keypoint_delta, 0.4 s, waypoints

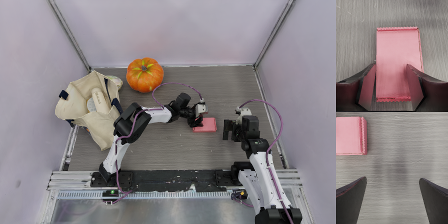R 315 862 374, 0 72 69, 100 0 0, 87. L 171 917 474, 89 45 -1, -2 2 -100, 52. Camera 962, -2 87 50, 100 2 0

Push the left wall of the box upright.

R500500500496500499505500501 L537515510497508500495512500
